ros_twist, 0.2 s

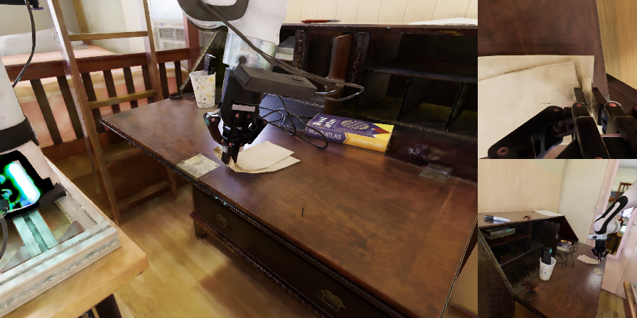R 300 -301 34, -23 8 -97, -92 30 24, 9. Camera -34 -629 284, 65 59 -48, 67 -75 -2

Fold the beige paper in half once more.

twist: {linear: {x: 0.032, y: -0.006, z: 0.083}, angular: {x: 0.14, y: 0.38, z: 0.16}}
gripper: {position: 0.000}
